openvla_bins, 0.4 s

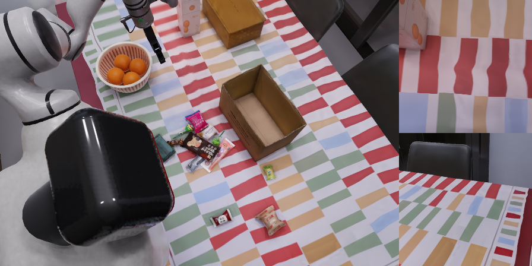R 307 454 545, 55 -34 77, 73 64 -24, 62. L -134 -260 853, 13 33 93, 43 83 -35, 62. Camera 829, 0 -39 -92

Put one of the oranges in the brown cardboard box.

128 128 128 128 128 128 255 95 128 139 121 106 127 255
